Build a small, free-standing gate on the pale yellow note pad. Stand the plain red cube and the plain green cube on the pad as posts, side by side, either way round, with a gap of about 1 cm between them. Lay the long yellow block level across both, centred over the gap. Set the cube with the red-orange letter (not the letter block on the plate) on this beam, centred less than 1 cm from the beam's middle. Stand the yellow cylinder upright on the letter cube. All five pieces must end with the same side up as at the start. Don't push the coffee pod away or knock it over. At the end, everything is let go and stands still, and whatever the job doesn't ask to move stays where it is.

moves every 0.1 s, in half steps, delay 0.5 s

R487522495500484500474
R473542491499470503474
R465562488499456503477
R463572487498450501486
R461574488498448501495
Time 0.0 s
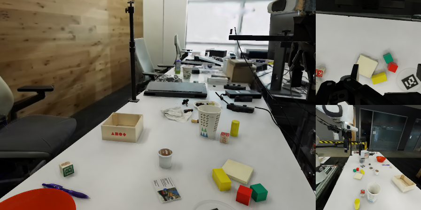C520 R584534362510599503479505402088e694443343

R457574490498446501500
R455572490498446501500
R456572492497446499500
R457572490497446499500
R455574490497446499500
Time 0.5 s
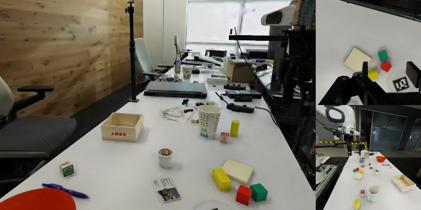C520 R579542359506600504499504400062e689440346

R455574490497446499500
R455576490497446499500
R455574490496448500500
R453574490496448500500
R462552496497462499500
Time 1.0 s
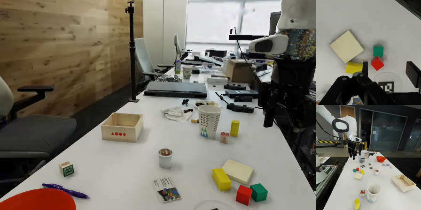C520 R572554357503600504529503404062e676434351

R463548498498464496500
R463542498499466498500
R463540498497466499500
R469530500500476500500
R474526501499478498500
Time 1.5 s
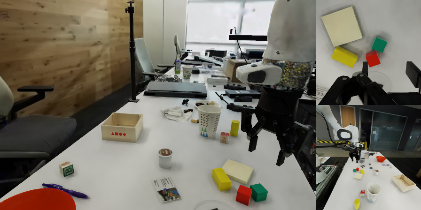C520 R565569353500600502561502421062e656430354

R477524502500480500500
R479520503498482501500
R481520502498484501500
R484518503500484500500
R483518502498486501500
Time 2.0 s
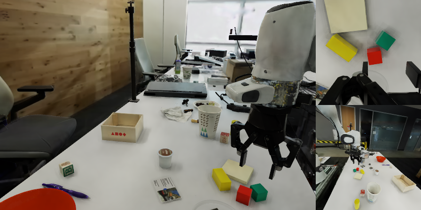C520 R561577352501600501574500433062e643430355

R483518502498486501500
R484514503498488501500
R486508502500492500500
R487502502
R487498502
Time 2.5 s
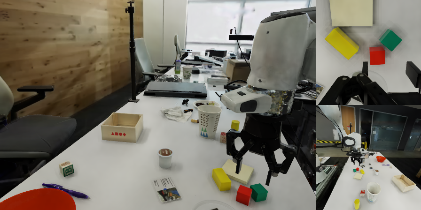C520 R559581352501600501581500441062e637431355

R488498503
R491498504
R493498503
R495500503
hold
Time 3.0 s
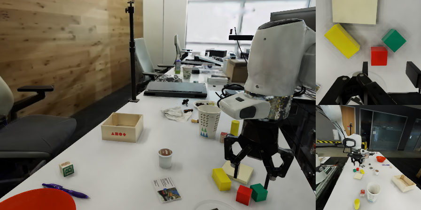C520 R558583351501600501583500445062e634431355

hold
hold
hold
hold
hold
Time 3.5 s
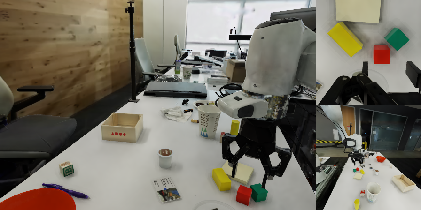C520 R557583352500600501584500446062e633431355

R500518500
R499534498
R499546498500502500500
R499550498
R499546498
R496536497
R495528498498504501500
R495524498
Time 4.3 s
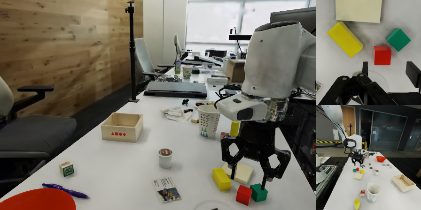C520 R557585352500600501584500446062e631432355

R495522498
R496522500498506501500
R497518499500506500500
R497512499500506500500
R497508499498506501500
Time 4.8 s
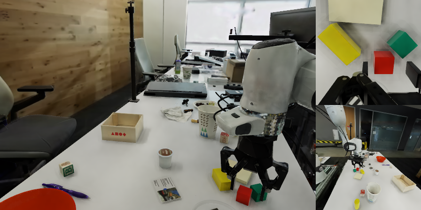C520 R557592352501600501584500446062e623434355

R496504497
R496502497
R498500496
hold
hold
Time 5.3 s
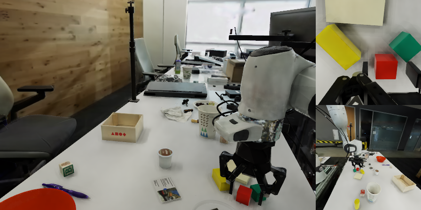C520 R557596352502600501584499446062e619436355

hold
hold
hold
hold
hold
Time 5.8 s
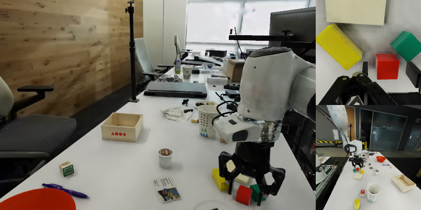C520 R556596352501600500584499445062e618436355

hold
R503500501501500502460
R502500499501500502460
R503500501502500499460
R503500501502500499460
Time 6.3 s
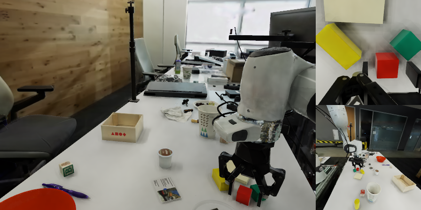C520 R556596351501600500583499444062e618436355

R500498500502498499460
R500498500502498499469
R500500500502498499472
R501500502500500500472
R501500502500500500472
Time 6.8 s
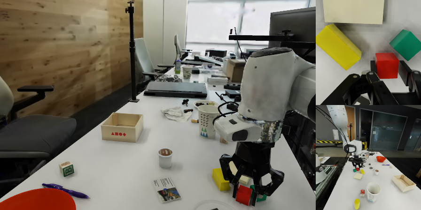C520 R556596351500600500583500444036e618436355

hold
hold
hold
hold
R502464504
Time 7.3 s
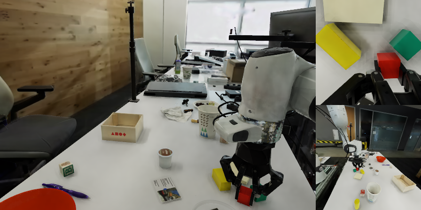C520 R556596351500600500583500444029e618436355

R502428504
R509392533
R515364564
R524376586499502503490
R533402595
R537442595499502503490
R539472590
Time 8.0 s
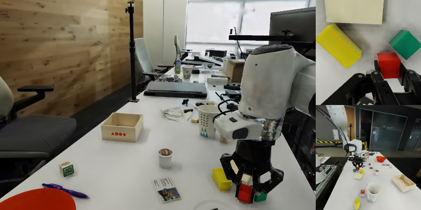C520 R556593352501600501583499444029e622435355

R530488566
R523502558
R518508551501498497490
R515510548
R511512546
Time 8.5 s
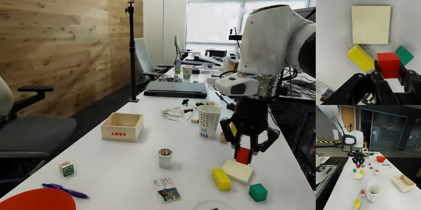C520 R559576367500600500581500441029e642430358

R507518537
R503520530
R501522524
R500522522
R499522521
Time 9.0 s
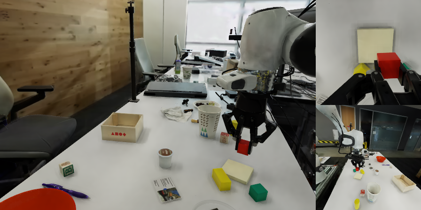C520 R563577376501600500580499439029e644430359

R499520521
R499518521
R497512517
R496508515
R494504512
